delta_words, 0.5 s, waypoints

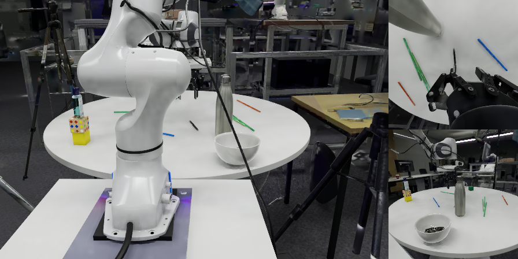R -28 338 1345, 0 100 3, -98 1 -18, 63. Camera 478, 0 34 94, 100 0 0

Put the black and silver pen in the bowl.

R right 19 down 65 away 44 tipnear 2 ccw 6 close 1
